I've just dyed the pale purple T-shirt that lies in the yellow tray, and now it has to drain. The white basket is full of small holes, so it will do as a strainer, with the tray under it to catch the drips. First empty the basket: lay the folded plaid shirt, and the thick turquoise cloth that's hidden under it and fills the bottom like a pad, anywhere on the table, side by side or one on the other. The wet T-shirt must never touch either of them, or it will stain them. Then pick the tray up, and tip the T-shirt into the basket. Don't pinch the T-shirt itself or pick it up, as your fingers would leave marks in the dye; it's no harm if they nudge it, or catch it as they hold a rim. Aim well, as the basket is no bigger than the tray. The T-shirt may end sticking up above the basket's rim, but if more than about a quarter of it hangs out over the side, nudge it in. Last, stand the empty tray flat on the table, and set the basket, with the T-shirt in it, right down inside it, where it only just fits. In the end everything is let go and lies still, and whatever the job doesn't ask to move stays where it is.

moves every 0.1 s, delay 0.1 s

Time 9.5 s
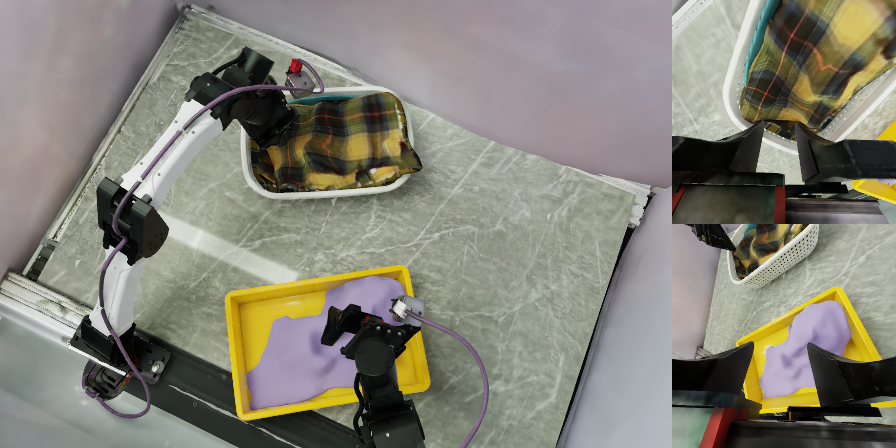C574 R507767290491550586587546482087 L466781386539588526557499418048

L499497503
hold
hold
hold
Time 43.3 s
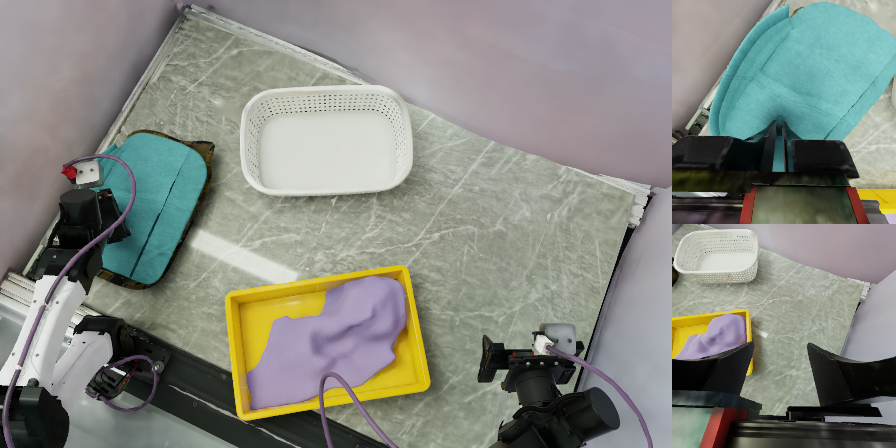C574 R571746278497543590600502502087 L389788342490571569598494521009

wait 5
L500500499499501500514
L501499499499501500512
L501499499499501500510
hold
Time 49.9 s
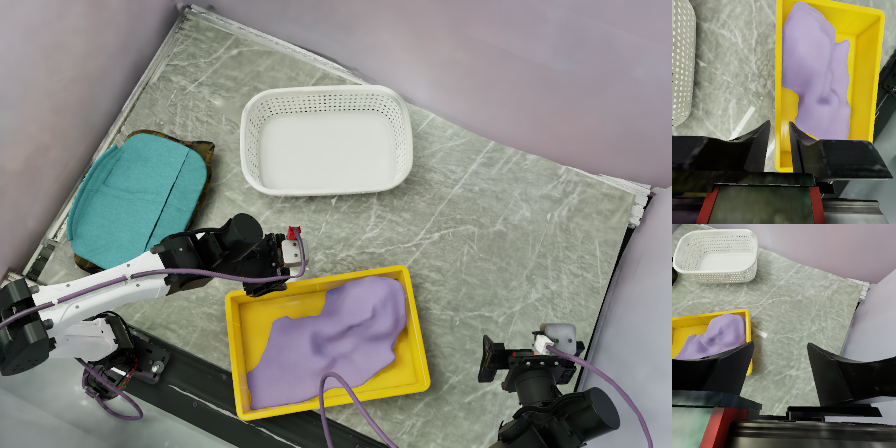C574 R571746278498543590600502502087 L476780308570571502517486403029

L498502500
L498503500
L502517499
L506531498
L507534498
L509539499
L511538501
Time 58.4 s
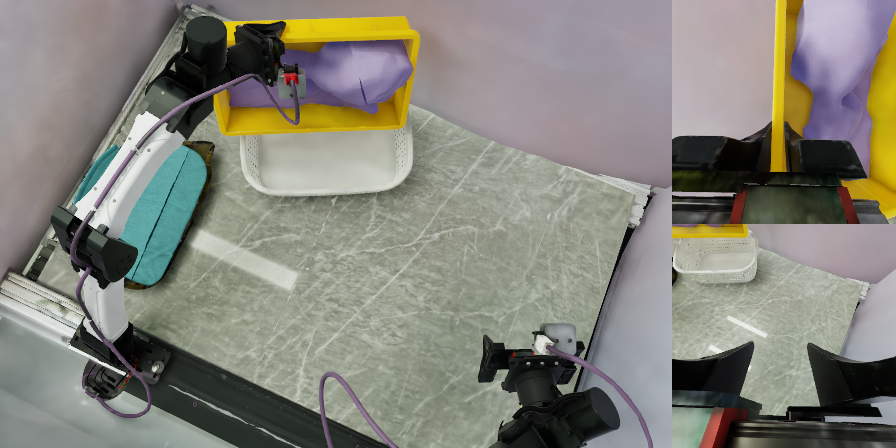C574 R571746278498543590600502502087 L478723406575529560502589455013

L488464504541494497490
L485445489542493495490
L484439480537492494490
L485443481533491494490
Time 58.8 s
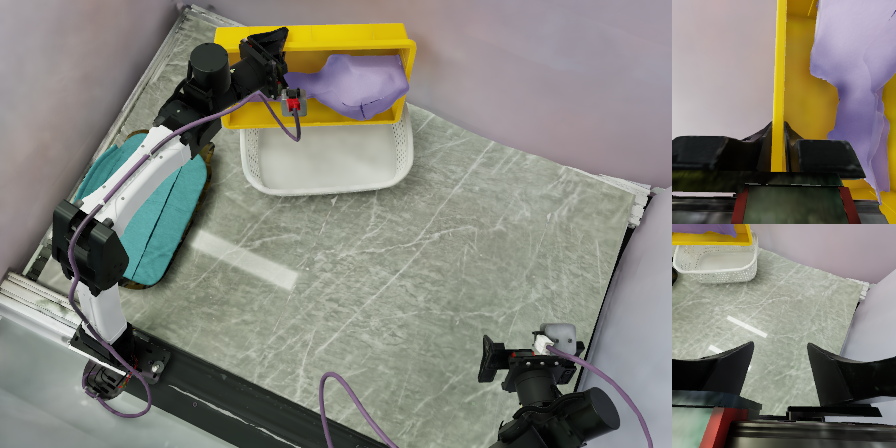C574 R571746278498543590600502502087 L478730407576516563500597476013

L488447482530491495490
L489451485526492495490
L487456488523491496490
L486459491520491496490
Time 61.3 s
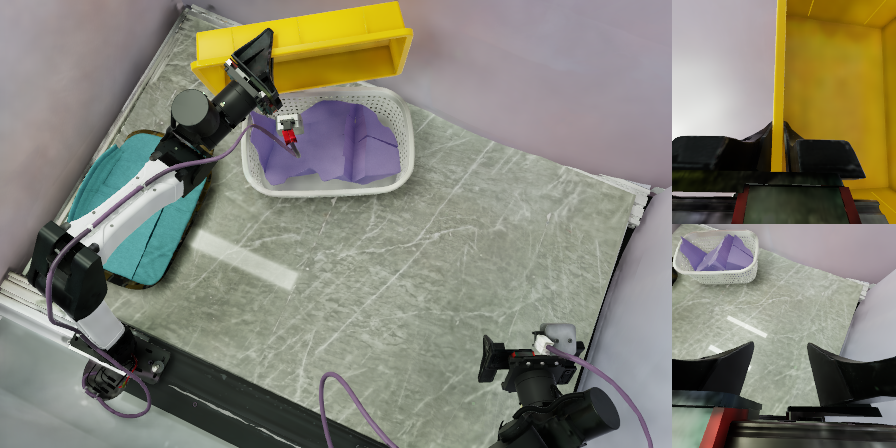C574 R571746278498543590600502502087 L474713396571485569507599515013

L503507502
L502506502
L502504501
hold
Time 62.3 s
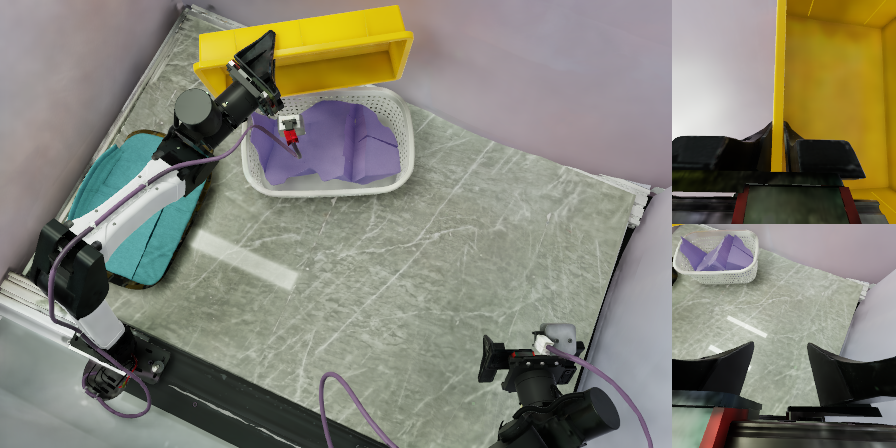C574 R571746278498543590600502502087 L474716396571487569506599512013

L500498500
L500498500
L499498500
L501476493499500500490
L503455485497501500490
L503448475491501500490
L503445464487501499490
L499460454481500499490
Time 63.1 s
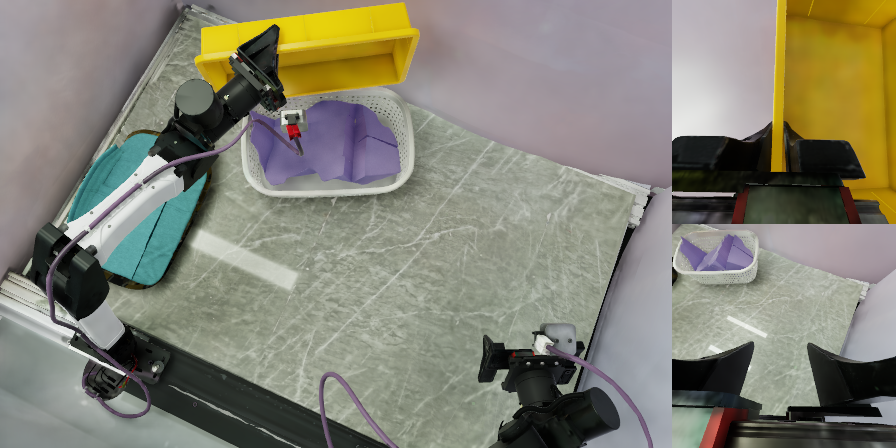C574 R571746278498543590600502502087 L476712396572491569505600508013

L495476451476498500490
L492492452472497501490
L491504454469496503490
L491516455468495503490
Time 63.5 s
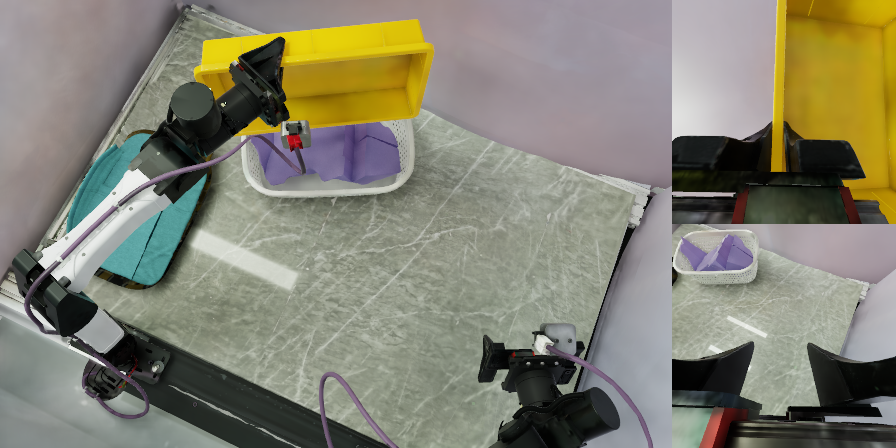C574 R571746278498543590600502502087 L480701382574504567506599488013

L490522454468495503490
L487518464476495503490
L486519465478495502490
L485519465480494501490
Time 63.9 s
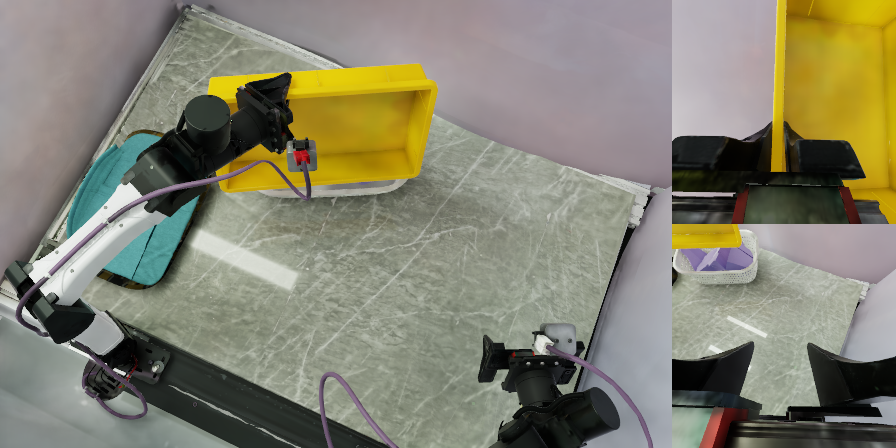C574 R571746278498543590600502502087 L482709371573525563502592461013

L486516465482494500490
L488520461482496499490
L488527462481496500490
L488537463479496501490
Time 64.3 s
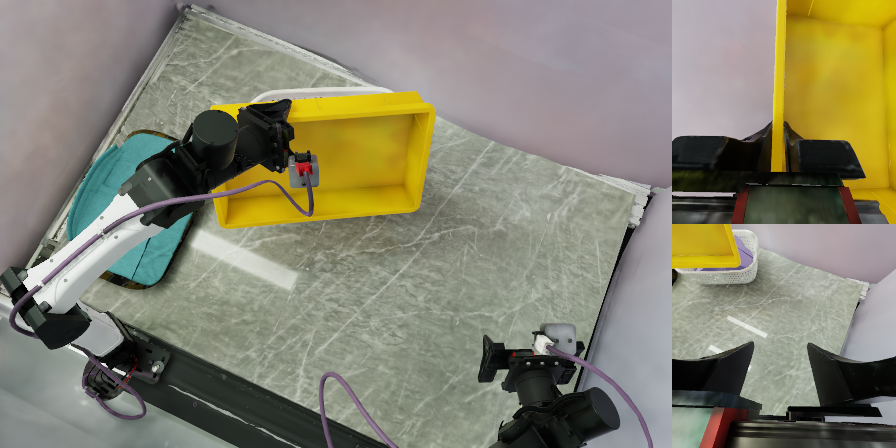C574 R571746278498543590600502502087 L482714362572534560503585447013

L489533472483496502490
L490536472483496503490
L490536470482496502490
L490539465481496502490
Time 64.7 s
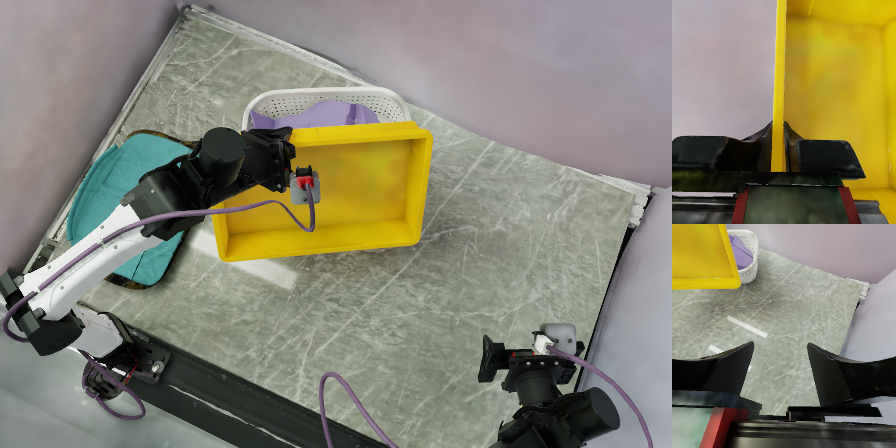C574 R571746278498543590600502502087 L482723355571544555504576435013

L490531469484497502490
L490532469483497502490
L490533468483496502490
L490539464480496502490
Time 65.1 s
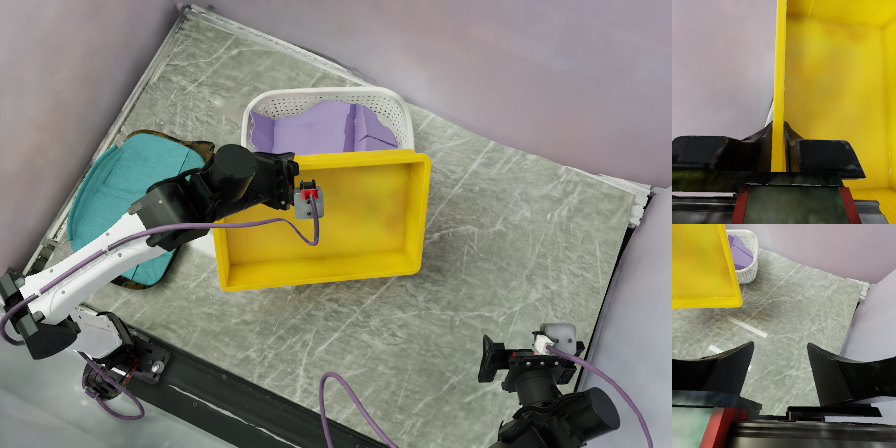C574 R571746278498543590600502502087 L482732348569552550504567425013

L490533468483497502490
L490535470482497502490
L490538471481498501490
L492543468479498501490
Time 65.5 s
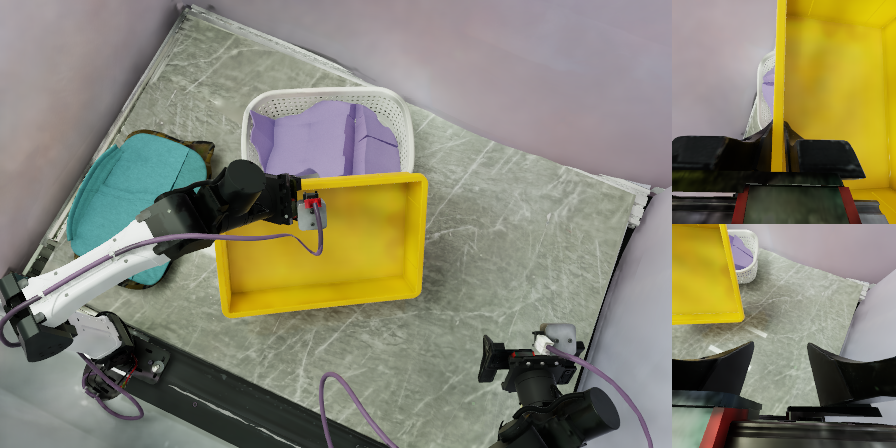C574 R571746278498543590600502502087 L482741342568558545505557418013

L495547468477500501490
L497546470476500499490
L499543474477500498490
L499547480476500498490
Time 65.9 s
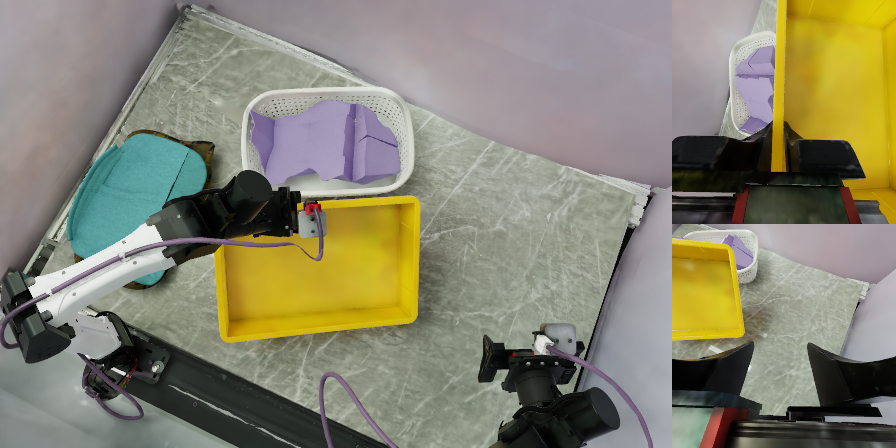C574 R571746278498543590600502502087 L481755335566567535506541409013

L499549484476500498490
L498552489475500499490
L497557492474500500490
L497559492474501500490
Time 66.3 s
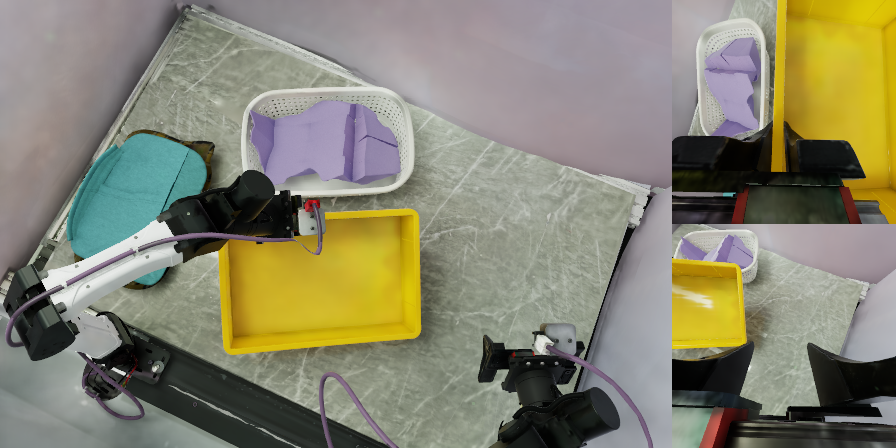C574 R571746278498543590600502502087 L481767334567570524508525404013

L498557491473502499490
L498556489474502498490
L498555487474503498490
L497551485475503498490
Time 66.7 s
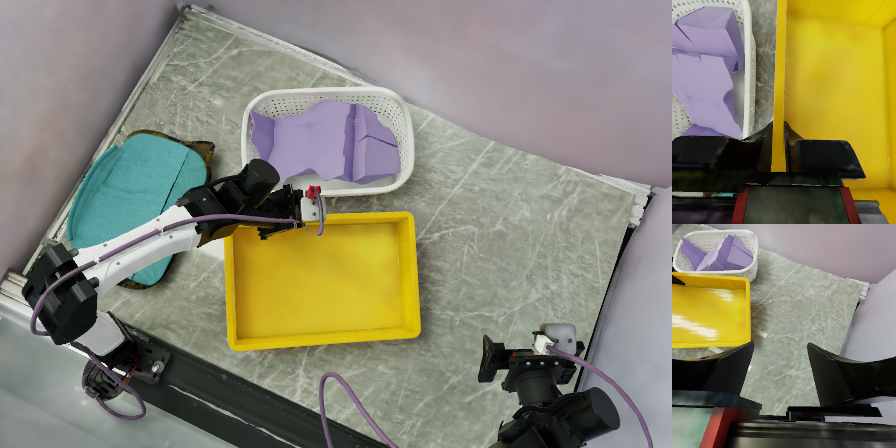C574 R571746278498543590600502502087 L481783337567573513510508401013

L496551483479503499490
L494554481484503501490
L491551479487503502490
L489548480489503504490
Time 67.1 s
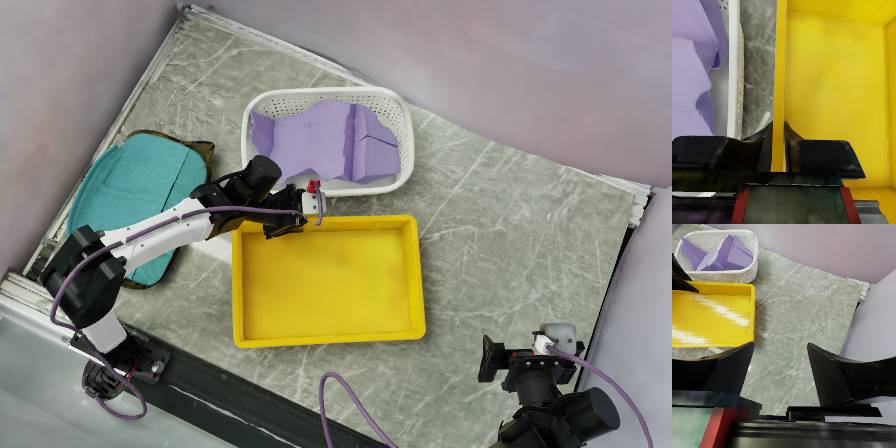C574 R571746278498543590600502502087 L483794338571570504509496400013

L487537482491502506490
L486528483491501506490
L484522483492501507533
L483520483491501508533
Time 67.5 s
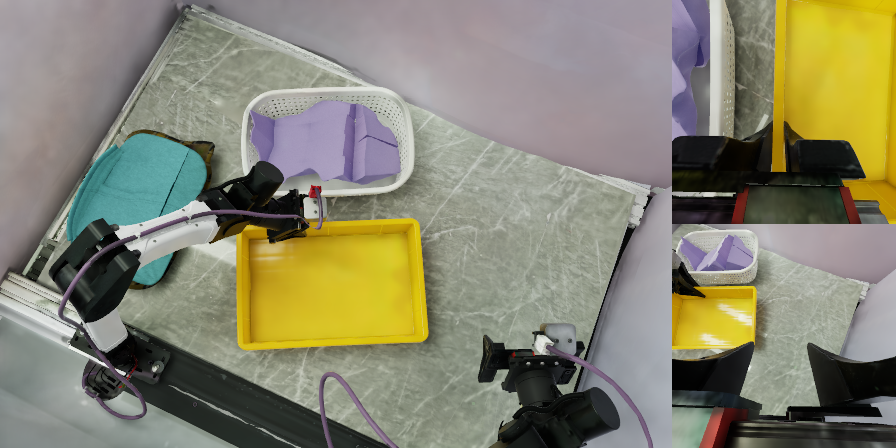C574 R571746278498543590600502502087 L484799337573568502508495400014

L483520483491501508529
L482521482491501508500
L482521482491501508500
L482521482491501509500
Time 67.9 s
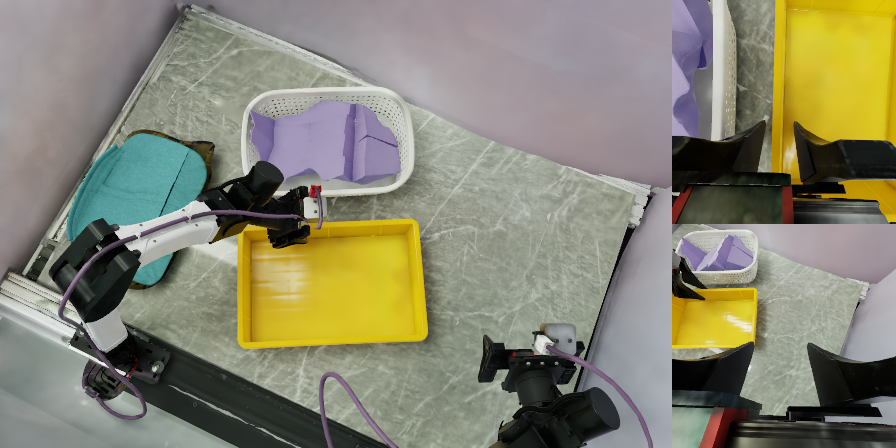C574 R571746278498543590600502502087 L485799337574568502508495400044

L479508482490501509500
L477494483490501509500
L479475485491501508500
L484454491494501506500
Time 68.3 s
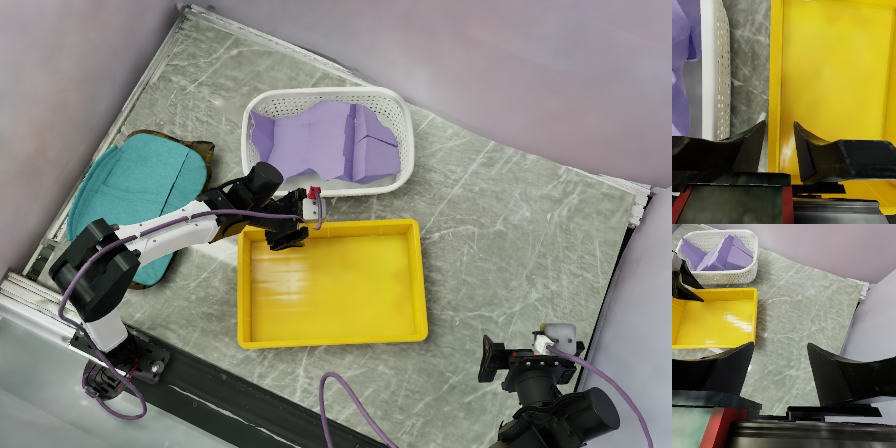C574 R571746278498543590600502502087 L482800336571571500508491401044

L498441504500501505500
L506441512504501506500
L508459517507501510500
L506479518508501515500
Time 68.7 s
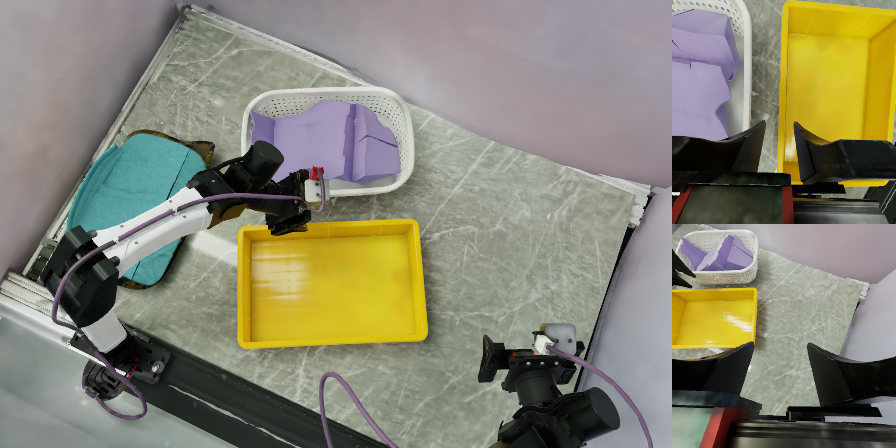C574 R571746278498543590600502502087 L486780341573568503508496400044

L502499517506500518500
L496512507503500518500
L494511505503500516500
L494505504503500514500
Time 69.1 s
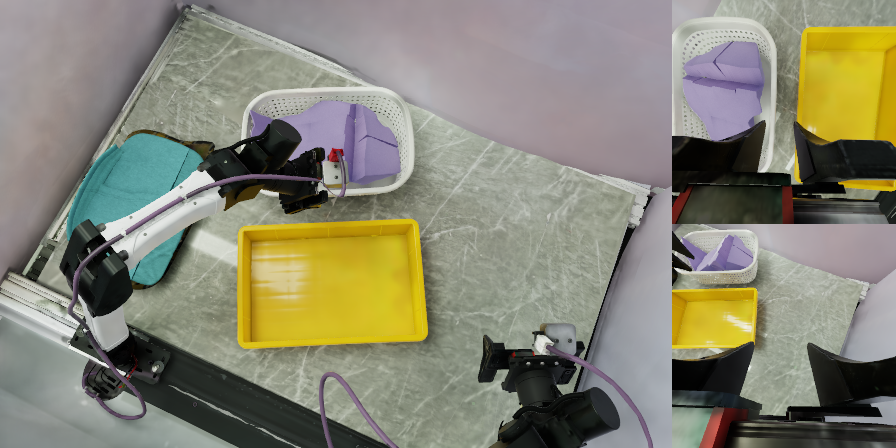C574 R571746278498543590600502502087 L491774349569572510509506401044

L498500507504500512500
L498501506504500511500
L495505502502501511500
L494507500501501511500
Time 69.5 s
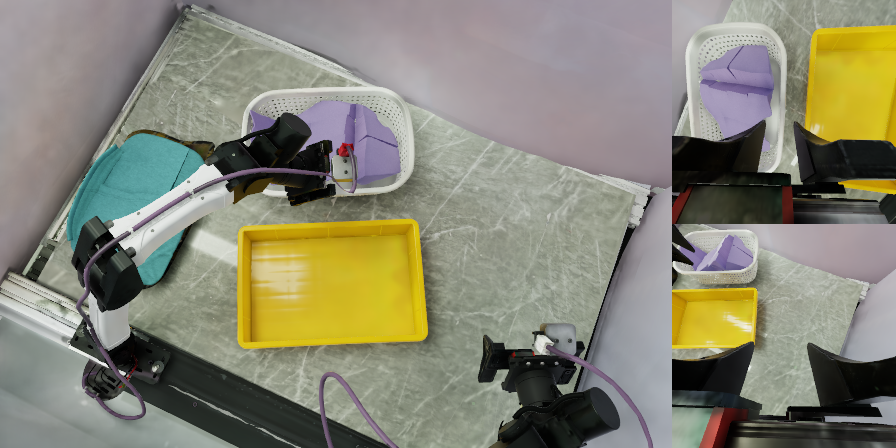C574 R571746278498543590600502502087 L494771353566574515509512401044

L494507500501501511500
L495506499501500510500
L495505499501500510500
L494505498501500510500
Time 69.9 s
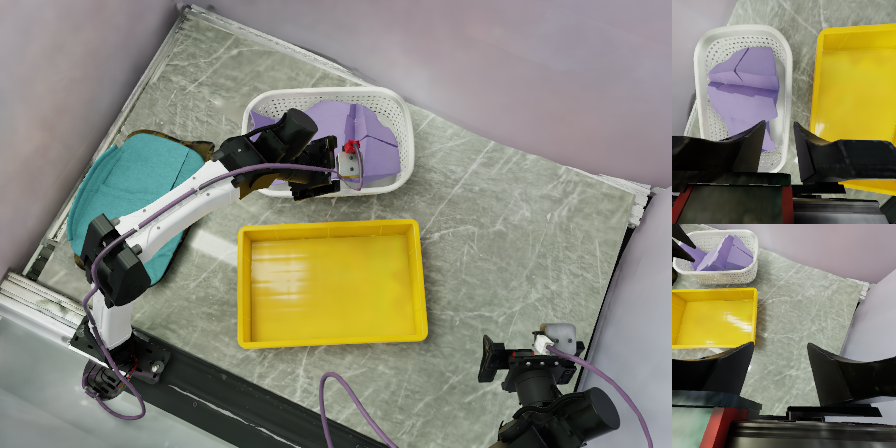C574 R571746278498543590600502502087 L495771355564575517508515402044

L493507497500501509500
L491509494499501509500
L490510493498501508500
L491510493498501508500
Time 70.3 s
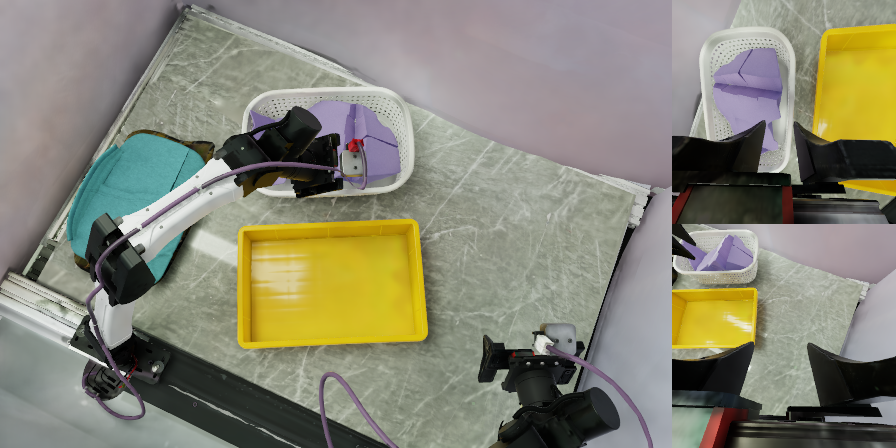C574 R571746278498543590600502502087 L496770357563576519508517402044

L492509493498500507500
L493508493498500506500
L494506494498500505500
L495504496499500503500
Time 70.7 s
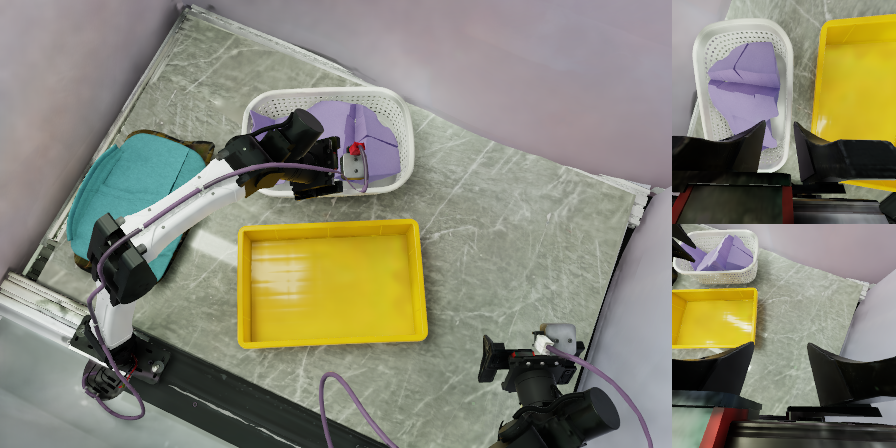C574 R571746278498543590600502502087 L495771355559579518507517402044

L497501499
hold
hold
hold
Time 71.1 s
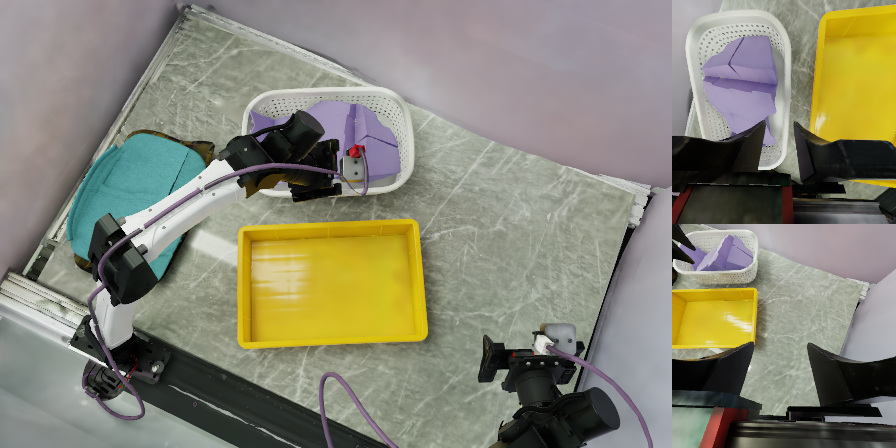C574 R571746278498543590600502502087 L494772355557580517507516402044

hold
L504514500500500501500
L507528501500500502500
L510540501
L511549501499500503500
L510545503
L509536505
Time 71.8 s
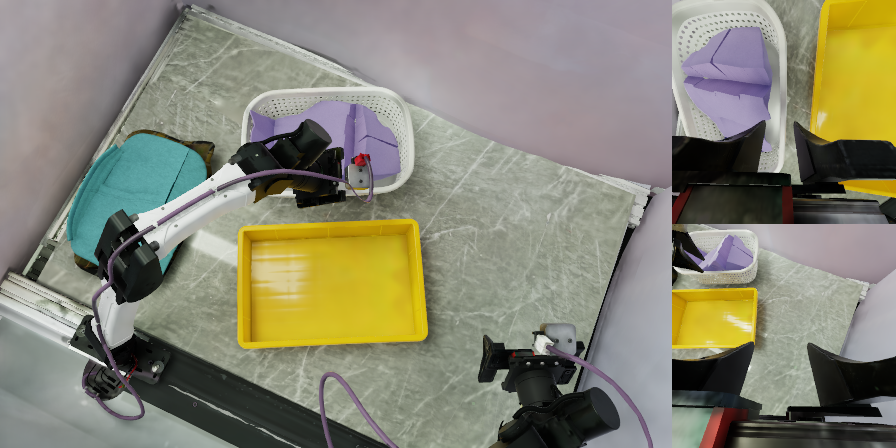C574 R571746278498543590600502502087 L495782354554582516505515401044

L508529506
L507528506
L505524505502499499460
L503521504501499500460
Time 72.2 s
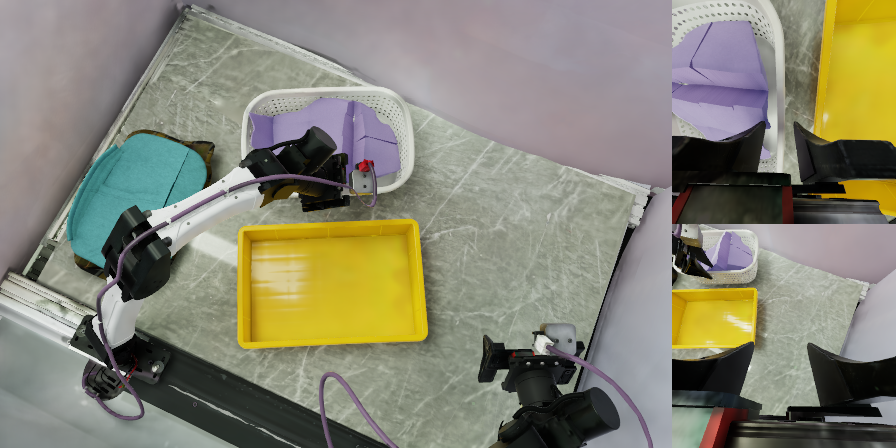C574 R571746278498543590600502502087 L497789355555582516505516401038

L501514502501499500468
L501511501500500500488
L501511500499500500488
L500510500499500500488
